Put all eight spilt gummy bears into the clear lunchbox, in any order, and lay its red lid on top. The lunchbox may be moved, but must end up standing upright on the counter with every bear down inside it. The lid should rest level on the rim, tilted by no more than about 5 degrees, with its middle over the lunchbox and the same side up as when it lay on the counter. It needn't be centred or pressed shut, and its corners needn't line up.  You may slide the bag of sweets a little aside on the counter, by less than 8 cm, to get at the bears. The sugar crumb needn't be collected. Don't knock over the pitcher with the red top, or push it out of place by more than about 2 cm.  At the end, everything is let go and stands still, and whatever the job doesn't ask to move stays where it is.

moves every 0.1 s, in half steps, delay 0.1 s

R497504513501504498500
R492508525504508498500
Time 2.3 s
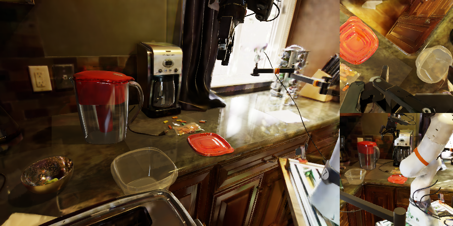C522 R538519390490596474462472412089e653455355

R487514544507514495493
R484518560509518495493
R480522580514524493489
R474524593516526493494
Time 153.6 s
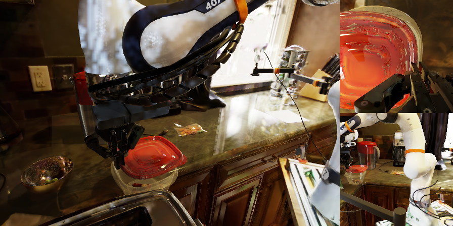C522 R472572342502600502418503442009e584467355

R481526482
R483524483
R483524483
R483524483
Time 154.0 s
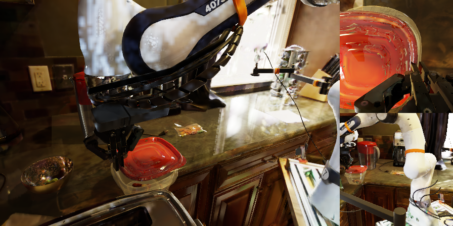C522 R471573342501600502418502442009e583467355

R486522486
R491516490
R494508495
hold
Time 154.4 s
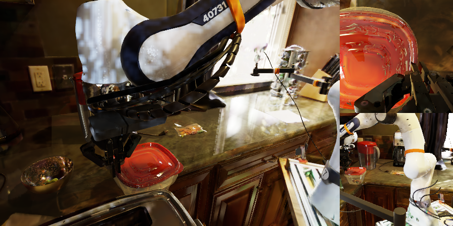C522 R470576340500600501419501441009e582468355

R497494503
R499492502
R500494500
R501496498
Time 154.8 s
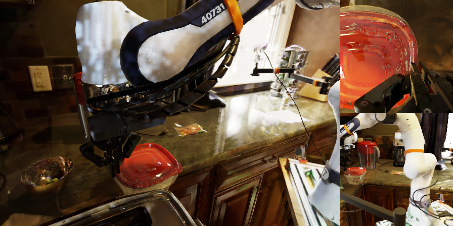C522 R469576340500600501419500442009e582468355

R503498497
R504498498
R504498498
R503498500
R503498500
R503498500498500499514
R504498498498500499513
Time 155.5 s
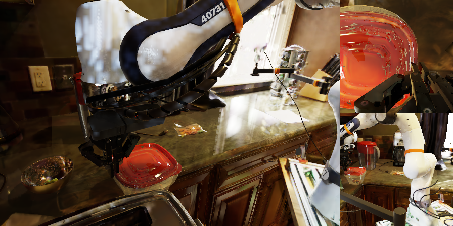C522 R469576340499600500419500442009e582468355

R504498501500500497513
R504498501
hold
hold
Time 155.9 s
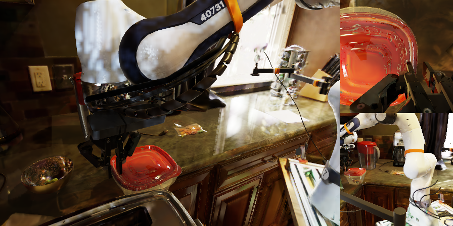C522 R469576340500600500419500442022e582468355

hold
hold
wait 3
R500472500
R500444500
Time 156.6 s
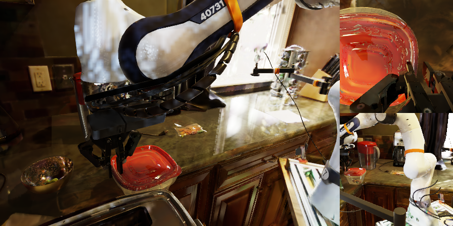C522 R470575340501600500419501442022e582468355

R500416500499500502540
R500400500499500502540
R503394500499498502540
R503396500500498500540
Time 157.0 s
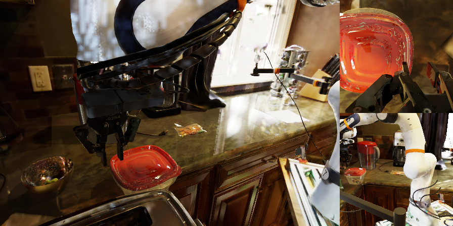C522 R469565340501600500418500443040e584467355

R503400500500498500540
R501404498500498500535
R500436497500498500526
R500466497500498500516
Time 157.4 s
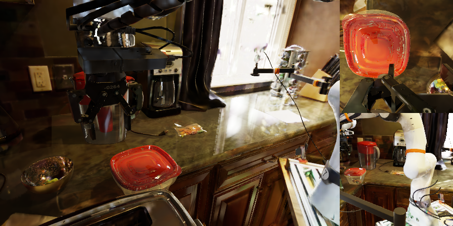C522 R470549340501600500418500443077e588464355

R498492496500498500507
R498504496
R498506496
R498506496
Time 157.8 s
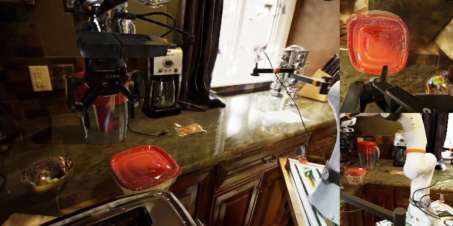C522 R470545340500600500418500443089e588464355

R498506496
R497506497
R497506497
R497504500
hold
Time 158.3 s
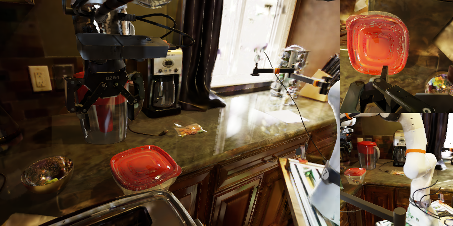C522 R470546340501600500419501442089e588464355

hold
R496498502
R496498502
R496498502
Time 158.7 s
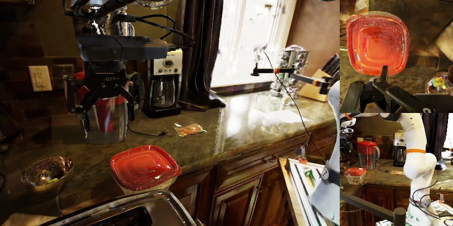C522 R470546340501600500419501442089e588464355

R496498502
hold
hold
hold
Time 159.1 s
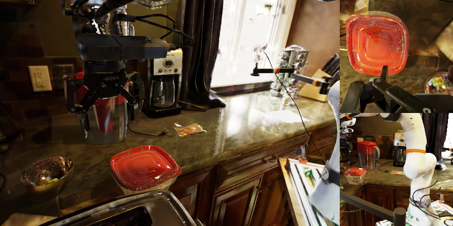C522 R470546340501600500419501442089e588464355

hold
hold
hold
hold
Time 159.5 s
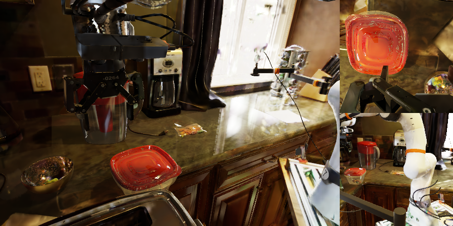C522 R470546340501600500419500442089e588464355

done
